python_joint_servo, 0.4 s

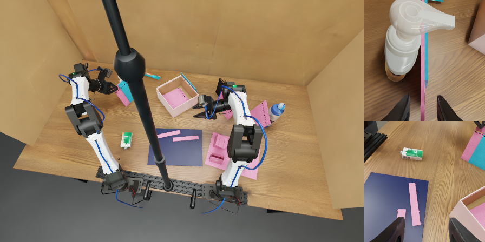R joints 3 107 91 -81 -62 -104, 333 -88 231, -8 88 -46, 98 14 11, 43. L joints 27 132 120 -61 42 41, 504 377 146, 48 -51 -72, -43 -85 31, 25. Camera -126 -47 1003, 46 2 -89, 8 -100 1
right.servo_j([0.044, 1.867, 1.597, -1.406, -1.088, -1.816])
right.gripper.move(0.043)
left.servo_j([0.474, 2.303, 2.088, -1.072, 0.736, 0.718])
left.gripper.move(0.025)

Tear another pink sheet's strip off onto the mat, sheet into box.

right.gripper.move(0.044)
left.servo_j([0.471, 2.310, 2.079, -1.070, 0.729, 0.705])
left.gripper.move(0.024)
